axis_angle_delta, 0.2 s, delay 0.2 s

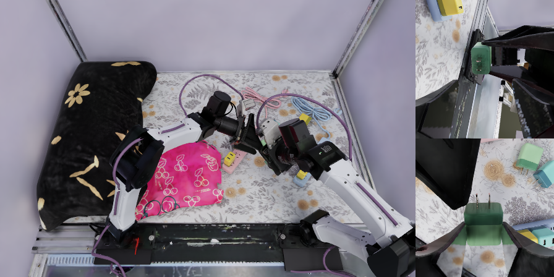R 213 -188 165, 49 32 -81, 68 -73 12, 41. L 251 -135 179, -25 -93 -28, -32 -19 93, 69. Camera -178 19 964, 51 1 -86, 0 -100 -1

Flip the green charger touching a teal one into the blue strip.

right position: 1.5 3.8 2.1; rotation: 0.56 -0.61 0.55 5.5; gripper: 2.6
left position: 0.0 0.0 0.0; rotation: 0.58 0.81 -0.07 0.7; gripper: 5.5
